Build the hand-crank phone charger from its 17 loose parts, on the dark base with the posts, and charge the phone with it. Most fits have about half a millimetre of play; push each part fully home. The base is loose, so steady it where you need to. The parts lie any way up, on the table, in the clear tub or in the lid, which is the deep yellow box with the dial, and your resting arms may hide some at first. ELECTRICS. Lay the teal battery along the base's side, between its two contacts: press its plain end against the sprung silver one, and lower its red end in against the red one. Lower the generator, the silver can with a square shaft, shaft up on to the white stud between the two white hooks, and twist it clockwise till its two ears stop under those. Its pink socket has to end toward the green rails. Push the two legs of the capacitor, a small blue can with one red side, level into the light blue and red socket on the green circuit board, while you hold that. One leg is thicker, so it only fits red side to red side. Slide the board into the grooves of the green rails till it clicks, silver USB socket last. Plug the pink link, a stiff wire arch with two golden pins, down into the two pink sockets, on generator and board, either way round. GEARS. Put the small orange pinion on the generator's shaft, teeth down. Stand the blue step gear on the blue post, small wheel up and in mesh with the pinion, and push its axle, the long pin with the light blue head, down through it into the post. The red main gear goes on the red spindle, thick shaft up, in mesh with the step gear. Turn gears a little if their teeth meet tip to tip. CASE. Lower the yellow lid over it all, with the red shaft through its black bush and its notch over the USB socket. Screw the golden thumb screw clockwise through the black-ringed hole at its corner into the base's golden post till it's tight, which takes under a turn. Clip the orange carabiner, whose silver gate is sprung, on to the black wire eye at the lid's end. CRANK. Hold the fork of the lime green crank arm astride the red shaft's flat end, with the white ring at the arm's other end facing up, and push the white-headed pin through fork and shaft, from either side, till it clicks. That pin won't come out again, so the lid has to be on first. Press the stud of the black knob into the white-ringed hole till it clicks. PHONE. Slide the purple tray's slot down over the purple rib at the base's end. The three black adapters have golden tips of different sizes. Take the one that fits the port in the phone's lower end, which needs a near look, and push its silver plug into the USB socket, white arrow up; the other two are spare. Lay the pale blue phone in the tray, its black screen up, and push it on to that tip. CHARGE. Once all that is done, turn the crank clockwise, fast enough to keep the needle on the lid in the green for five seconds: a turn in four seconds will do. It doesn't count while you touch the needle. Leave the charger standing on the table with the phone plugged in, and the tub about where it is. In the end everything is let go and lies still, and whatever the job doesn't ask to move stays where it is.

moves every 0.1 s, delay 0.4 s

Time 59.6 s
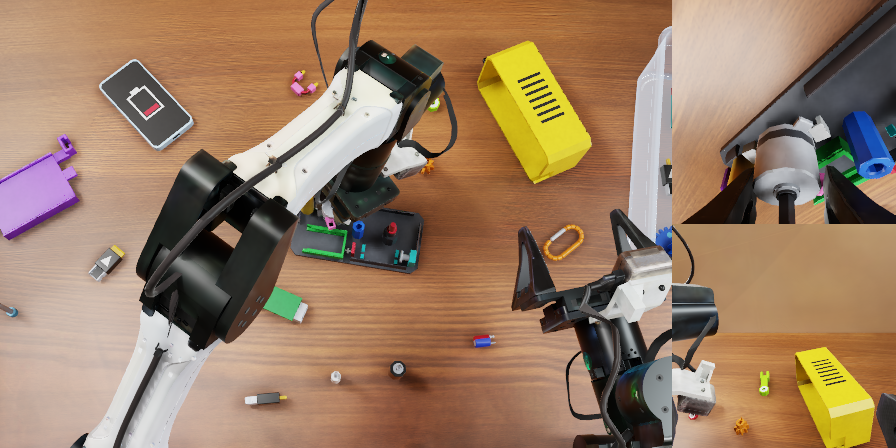C572 R562675308478499598597509522095 L502718325479597487557502418030

L507501505503500497490
L507501505502500498490
L506499504
L507500505502500498490
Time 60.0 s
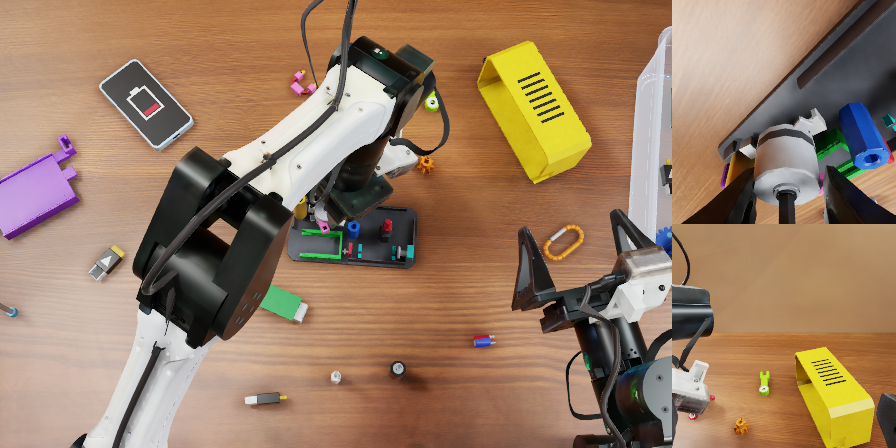C572 R562675308478499598597509522095 L500717324478596484561500421030

L507500506503500497490
L507500506503500497490
L506500505502500498490
L506499504
L506499505502500498490
L507500505503500498490
L506499504
L505499504
L504499503502497498490
L502499503502495497490
L500499502502492497490
L498499500501491498490
L498499500501493499490
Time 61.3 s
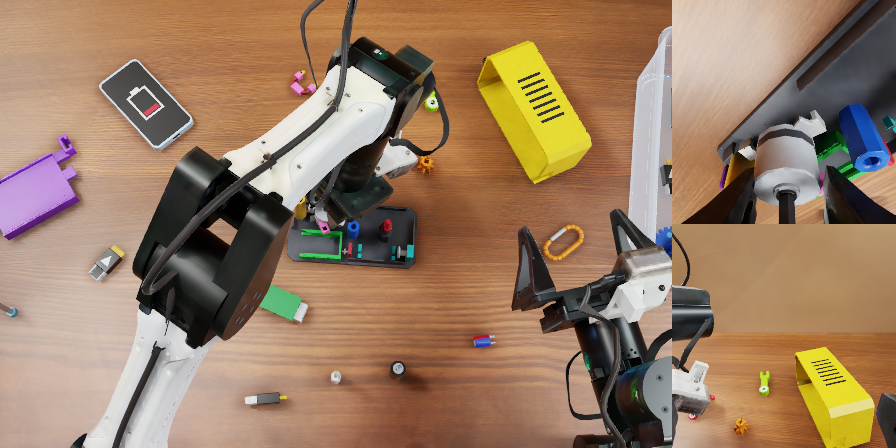C572 R562675308478499598597509522095 L500718324478596484561501421030

L500498498500496499490
L501497497
L501497497
L501497497
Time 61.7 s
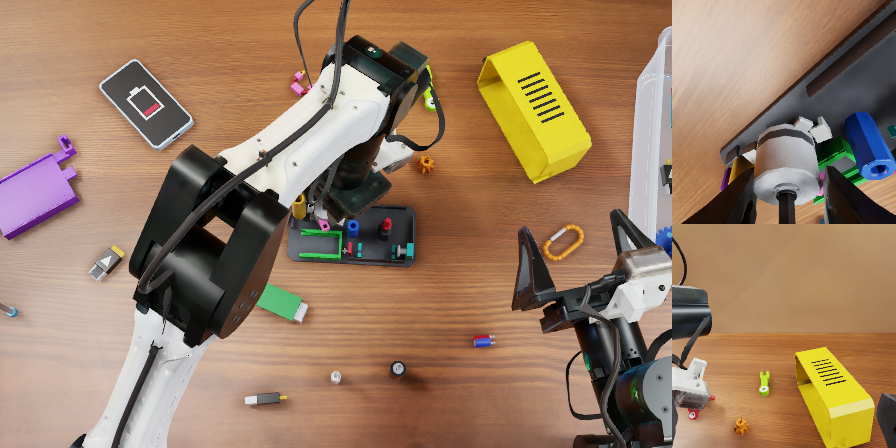C572 R562675308478499598597509522095 L500718325480597484566501425030

L501497497
L502497497
L502497497
L502498497
L500497498500496498490
L499497499500493498490
L500498499500494498490
L502498499499497498490
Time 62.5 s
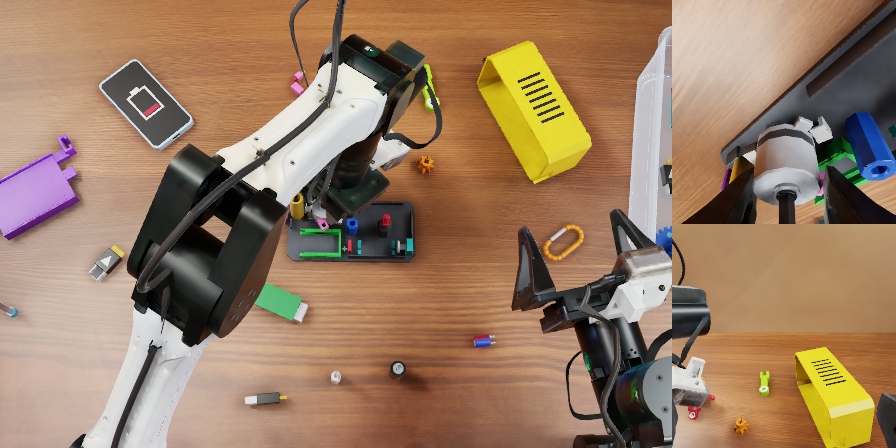C572 R562675308478499598597509522095 L500718326481597484568502427030

L503498498
L503498498
L503498498
L504498498
